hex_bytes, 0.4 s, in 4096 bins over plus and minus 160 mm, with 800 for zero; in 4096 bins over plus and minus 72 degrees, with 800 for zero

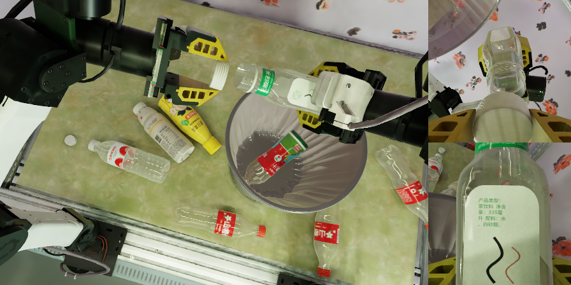R 153 399 179, -68 54 50, 25 -46 85, 47. L 4 341 185, 95 27 -13, 28 -63 73, 39. Camera 773, 1 97 25, 100 -1 0

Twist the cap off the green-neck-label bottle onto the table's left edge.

7FD7FD7FE801800801BE68038018008027FC7FEC5B
